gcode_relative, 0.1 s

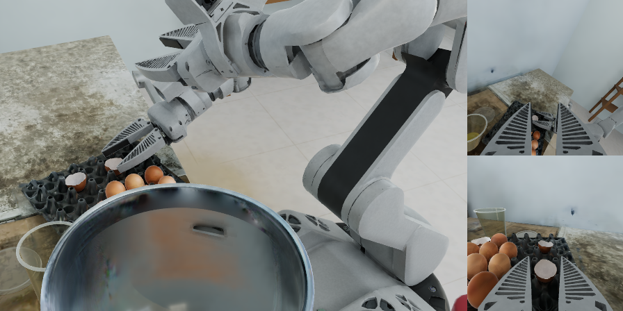R 567 -171 75, 94 6 -32, 7 -100 1, 55. L 570 78 425, 14 -91 -40, -88 -30 38, 49. Base. Camera 887 755 805, -44 -66 -61, -83 55 0

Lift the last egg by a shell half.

T1 G91 G1 X-0.6 Y0.3 Z-0.3 A0.4 B0.1 C-0.3 S56.1
T2 G91 G1 X0.0 Y0.0 Z0.0 A0.0 B0.0 C0.0 S50.3
